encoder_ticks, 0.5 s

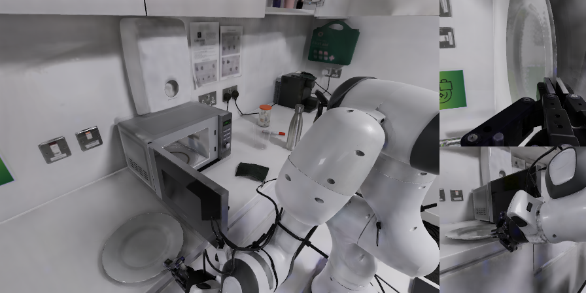R joints 81 3 -16 -151 -111 118 65, 371 368 27, 96 9 -26, -26 -3 -96, 5. Camera 17 523 626, 60 -62 -51, -72 -70 0
2968,2086,1870,329,782,3388,2789,5

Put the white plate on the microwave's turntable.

2968,1963,1867,310,813,3390,2679,0
